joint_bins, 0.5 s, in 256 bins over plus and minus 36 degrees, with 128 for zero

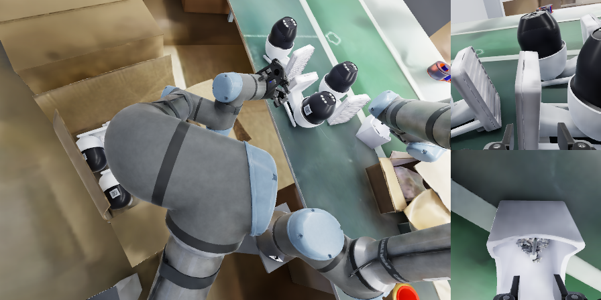R joints -150 -103 -120 -21 89 182, 177 -851 109, 21 -38 -90, 88 47 0, 35. L joints -130 -142 -84 14 49 32, 440 -493 118, 7 -91 -40, -99 -1 -15, 45. Camera 123 54 727, 25 -36 -90, -41 -88 24

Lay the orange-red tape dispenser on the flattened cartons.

129 137 133 114 126 128 254 128 128 128 128 128 128 130
